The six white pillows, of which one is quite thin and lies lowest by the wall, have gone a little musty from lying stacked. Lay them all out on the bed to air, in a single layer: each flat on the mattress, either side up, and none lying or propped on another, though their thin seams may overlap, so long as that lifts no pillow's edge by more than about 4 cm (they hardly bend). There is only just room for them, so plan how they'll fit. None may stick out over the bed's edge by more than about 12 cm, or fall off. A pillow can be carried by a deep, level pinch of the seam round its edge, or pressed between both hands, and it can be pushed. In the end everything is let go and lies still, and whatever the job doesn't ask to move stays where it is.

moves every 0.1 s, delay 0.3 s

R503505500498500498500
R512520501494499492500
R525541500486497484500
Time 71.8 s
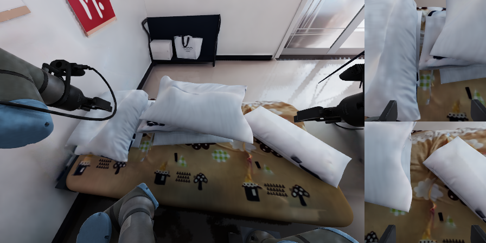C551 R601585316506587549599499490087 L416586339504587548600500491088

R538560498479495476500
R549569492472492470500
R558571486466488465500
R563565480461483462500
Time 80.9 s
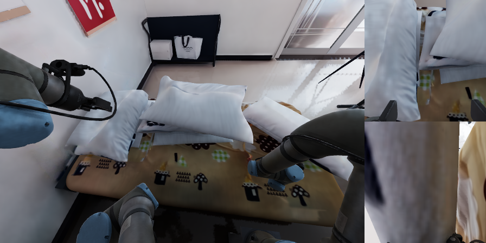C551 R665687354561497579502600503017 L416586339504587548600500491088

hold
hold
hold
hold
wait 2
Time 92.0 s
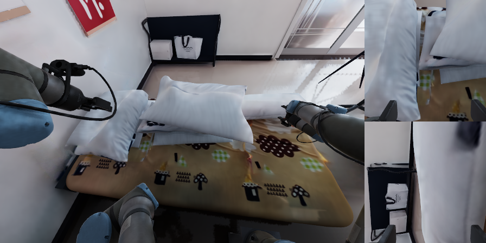C551 R673677412492538592506593463087 L416586339504587548600500491088

R487489499499503499500
R487489499499503499500
R489492499
R490492498500502499500
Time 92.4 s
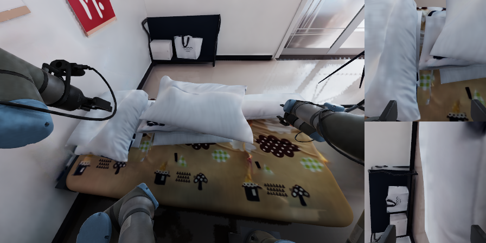C551 R668673411496538593507593463087 L416586339504587548600500491088

R490491497
R488489496500502499500
R488489497500502499500
R488489497500503498500
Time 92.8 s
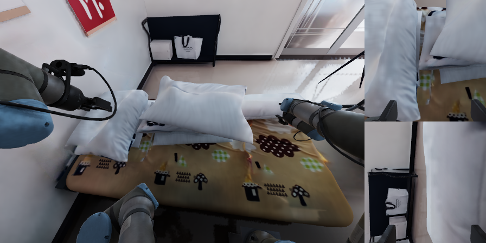C551 R664669411499538592507592462087 L416586339504587548600500491088

R488489497
R488489496500502499500
R489490497500502499500
R489491497
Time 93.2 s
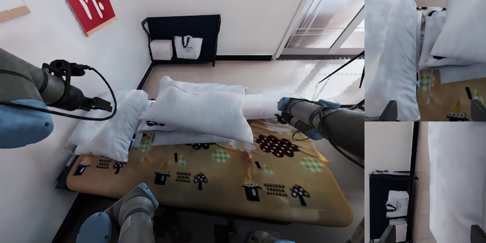C551 R660666410502538592507592462087 L416586339504587548600500491088

R489490497500502499500
R489489496500502499500
R488489495500503499500
R488490495
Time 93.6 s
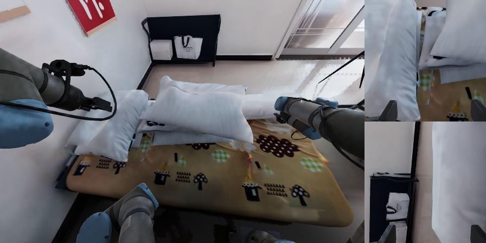C551 R656662408505538592507592461087 L416586339504587548600500491088

R488489496501502499500
R489489496
R489490496500502499500
R489490495500502499500
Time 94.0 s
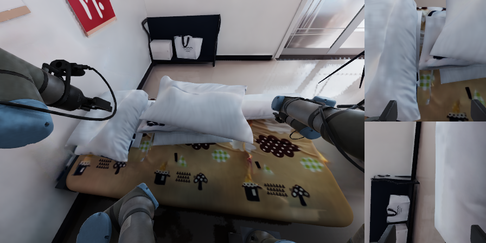C551 R652658406508538592507592461087 L416586339504587548600500491088

R489490495
R489489494501502499500
R489489495
R488490494500502499500
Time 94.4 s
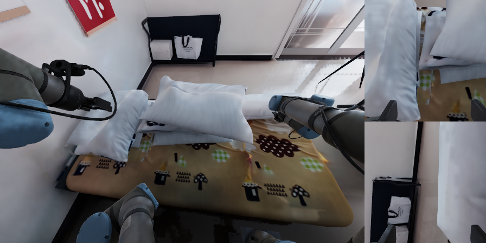C551 R648654405511538592508592462087 L416586339504587548600500491088

R489490495500502499500
R489490494
R490490495501502499500
R489490494
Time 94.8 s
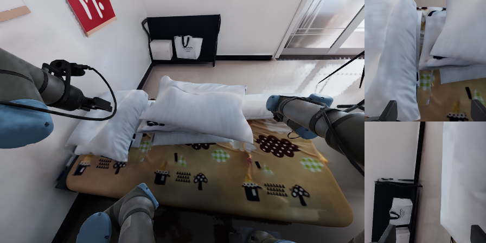C551 R644650403513537592508592462087 L416586339504587548600500491088

R489490494501502499500
R489489494
R489490494500502498500
R489489493
